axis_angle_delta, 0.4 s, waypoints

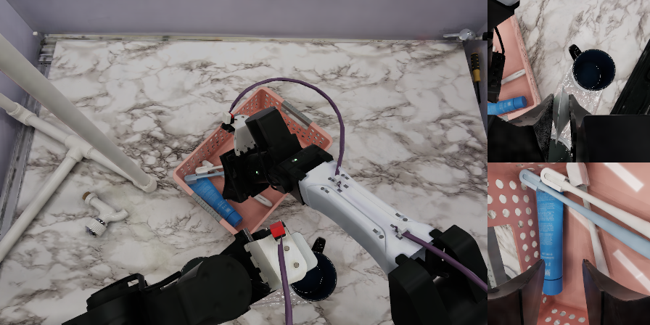R 346 28 54, 14 65 -75, 59 -66 -47, 41. L 187 -40 233, 43 -72 -54, -85 -52 1, 15. Camera 148 0 756, 34 1 -94, 2 -100 0

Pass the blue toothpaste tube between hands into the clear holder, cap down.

right position: -0.9 0.6 -0.4; rotation: 0.39 0.77 0.51 3.1; gripper: 4.1
left gripper: 0.0
